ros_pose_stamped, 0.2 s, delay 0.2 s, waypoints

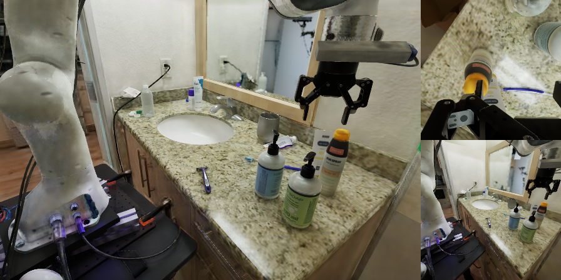R 444 -447 217, 0 -1 -100, -44 90 -1, 83. Camera -95 -575 400, 66 61 -44, 68 -73 1
pose: {position: {x: 0.4442, y: -0.4475, z: 0.2168}, orientation: {x: -0.227, y: 0.974, z: -0.004, w: 0.000}}
gripper: {position: 0.0829}

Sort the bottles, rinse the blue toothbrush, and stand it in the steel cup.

pose: {position: {x: 0.4817, y: -0.4859, z: 0.2257}, orientation: {x: -0.231, y: 0.973, z: -0.001, w: -0.002}}
gripper: {position: 0.0880}
